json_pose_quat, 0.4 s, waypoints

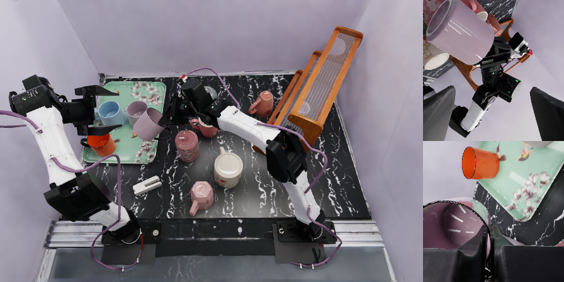R 352 198 194, 30 83 -48, 27 -55 -79, 5. L 298 320 326, 55 -51 -67, 79 5 61, 88. Camera -179 20 953, 50 1 -86, 0 -100 -1
{"right": {"position": [0.352, 0.198, 0.194], "rotation": [0.470, -0.858, -0.047, -0.199], "gripper": 0.005}, "left": {"position": [0.298, 0.320, 0.326], "rotation": [0.407, 0.688, 0.600, 0.044], "gripper": 0.088}}

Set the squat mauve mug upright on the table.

{"right": {"position": [0.316, 0.177, 0.213], "rotation": [0.396, -0.876, -0.108, -0.252], "gripper": 0.000}, "left": {"position": [0.278, 0.336, 0.312], "rotation": [0.287, 0.785, 0.518, 0.181], "gripper": 0.089}}
